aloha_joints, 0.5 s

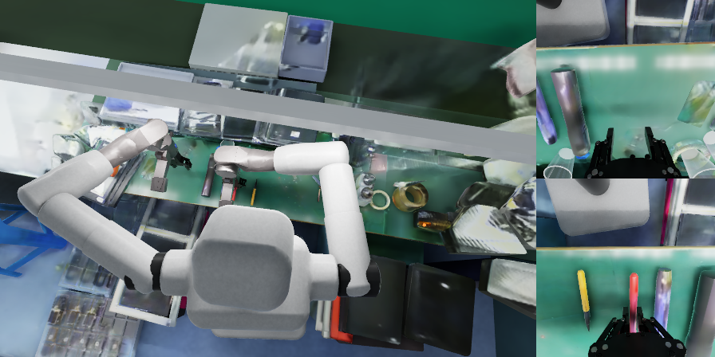R joints 87 -5 -116 -77 3 -2 65, 328 94 24, 0 -1 -100, 14 99 -1, 10. L joints -105 58 126 -97 33 -55 -45, 385 303 77, -1 0 -100, 13 99 0, 47. Camera -1 -39 1139, 31 1 -95, 3 -100 0
[-1.832, 1.020, 2.192, -1.696, 0.583, -0.960, -0.793, 0.67, 1.511, -0.085, -2.029, -1.351, 0.051, -0.027, 1.134, 0.15]

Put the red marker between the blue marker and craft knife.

[-1.832, 1.020, 2.192, -1.696, 0.583, -0.960, -0.793, 0.67, 1.485, -0.097, -2.047, -1.325, 0.034, -0.034, 1.114, 0.00]
